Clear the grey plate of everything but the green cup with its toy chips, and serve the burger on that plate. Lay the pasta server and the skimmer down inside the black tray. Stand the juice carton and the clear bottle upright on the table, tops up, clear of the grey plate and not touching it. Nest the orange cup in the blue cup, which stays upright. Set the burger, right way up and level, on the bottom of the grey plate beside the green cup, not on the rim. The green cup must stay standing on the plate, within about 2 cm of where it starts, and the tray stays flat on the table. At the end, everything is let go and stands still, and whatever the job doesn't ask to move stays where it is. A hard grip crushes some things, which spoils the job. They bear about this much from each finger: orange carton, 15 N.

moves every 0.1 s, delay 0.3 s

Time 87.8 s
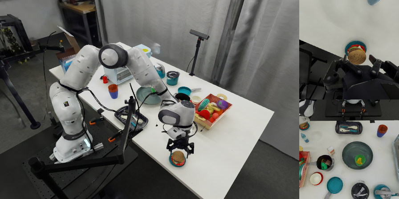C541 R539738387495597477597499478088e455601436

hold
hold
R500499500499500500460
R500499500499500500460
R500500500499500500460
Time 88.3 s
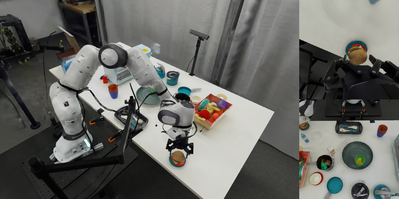C541 R538738387495597477597500477088e455601436

R500500500499500500460
R499500499499500501460
R499501499499500501460
R500501498499500501460
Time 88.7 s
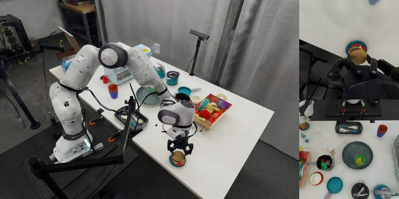C541 R538738387495597477597499477066e455600436

R500501498499500501460
R500501498
R500501498
R500501498
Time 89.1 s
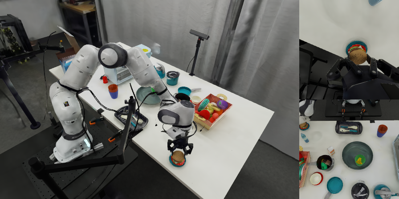C541 R538738388495597477597500478065e455600436

R500501498
R500501498
R500501498
R501501498
R501501498
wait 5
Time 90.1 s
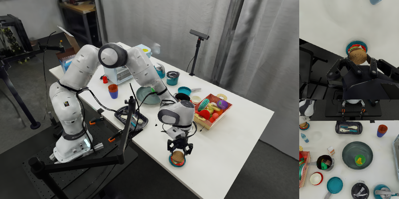C541 R537738387494597477598500478065e455600436

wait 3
R501491500
R500482500
R499465506
R497449513
R490438535
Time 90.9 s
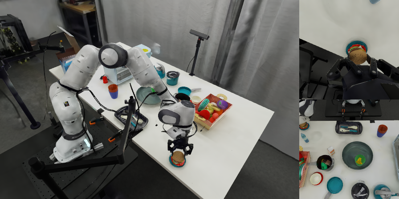C541 R538737387494597476597500478065e455600436

R483432555504500499490
R473438573505500499490
R465447583505500499490
R459459588505500499490
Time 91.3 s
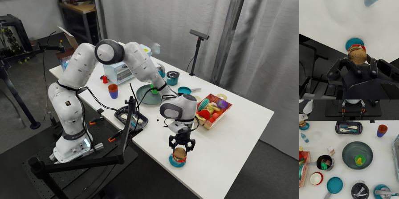C541 R539726389494596472597500478065e450596438

R457468588505500500490
R457476587505500500490
R458480586505500500490
R460485585505500501490
